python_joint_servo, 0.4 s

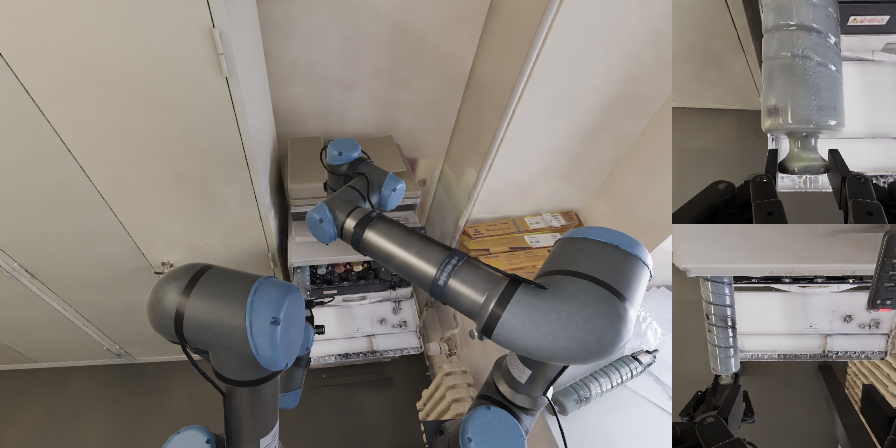R joints -47 -98 -89 -82 90 39, 490 -31 290, 0 0 -100, 5 -100 0, 80. L joints -108 -112 -152 23 100 -19, 363 99 -2, 49 3 -87, 5 -100 0, 36. Camera -106 16 983, 69 -3 -72, -5 -100 0
right.servo_j([-0.826, -1.706, -1.562, -1.438, 1.575, 0.681])
right.gripper.move(0.080)
left.servo_j([-1.882, -1.962, -2.655, 0.393, 1.748, -0.324])
left.gripper.move(0.036)

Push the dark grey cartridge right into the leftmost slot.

left.servo_j([-1.874, -1.862, -2.647, 0.289, 1.745, -0.316])
left.gripper.move(0.000)
